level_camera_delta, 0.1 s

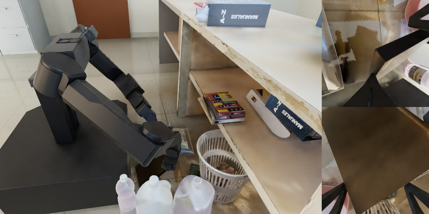R 48 811 692, -7 96 27, 28 -24 93, 92. L -25 812 797, 17 88 -44, 1 -45 -90, 0. Camera 573, 0 56 83, 100 0 0

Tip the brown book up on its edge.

R486472515503497500493 L487481493497501499500
